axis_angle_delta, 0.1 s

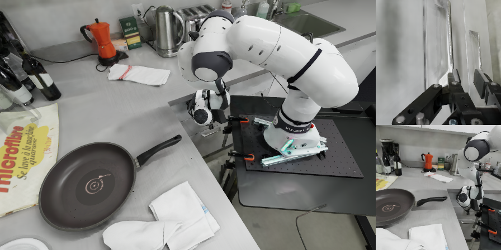R 279 -300 186, -19 -62 -76, -39 76 -52, 26. Camera 360 507 1100, 5 -64 -77, -100 -7 0

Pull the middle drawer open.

position: -0.1 -1.2 -0.6; rotation: -0.82 -0.55 -0.14 2.9; gripper: 2.6
